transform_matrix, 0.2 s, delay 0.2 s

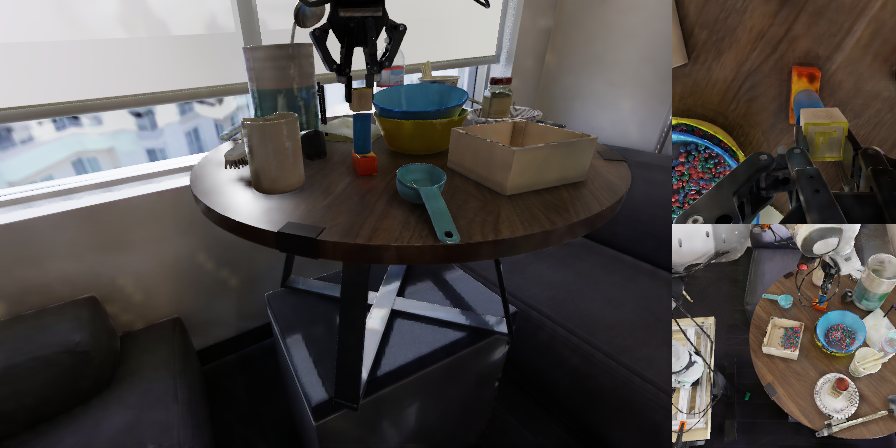R 620 155 120, 1 0 -100, 40 92 0, 29. Camera 209 485 181, 73 -49 -47, -58 -81 -6
matrix: -0.917 0.399 0.006 0.620 0.399 0.917 -0.001 0.155 -0.006 0.001 -1.000 0.120; gripper: 0.029

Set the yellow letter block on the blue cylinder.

matrix: -0.917 0.398 -0.003 0.616 0.398 0.917 -0.003 0.153 0.001 -0.004 -1.000 0.120; gripper: 0.000
